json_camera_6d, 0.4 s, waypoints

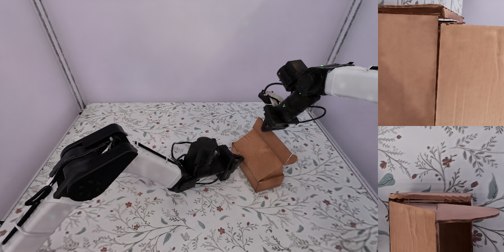R 251 8 663, -31 50 81, 93 -1 36, 1. L 174 110 673, 86 -10 50, 21 -82 -53, 0. Camera 578, -2 -77 -64
{"right": {"position": [0.251, 0.008, 0.663], "rotation": [-0.185, -0.868, 0.461, 0.933, -0.007, 0.361], "gripper": 0.001}, "left": {"position": [0.174, 0.110, 0.673], "rotation": [-0.462, -0.564, 0.685, 0.208, -0.819, -0.534], "gripper": 0.000}}

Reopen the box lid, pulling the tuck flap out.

{"right": {"position": [0.237, 0.001, 0.647], "rotation": [-0.166, -0.862, 0.479, 0.945, -0.001, 0.326], "gripper": 0.000}, "left": {"position": [0.172, 0.116, 0.676], "rotation": [-0.457, -0.560, 0.691, 0.234, -0.825, -0.514], "gripper": 0.000}}
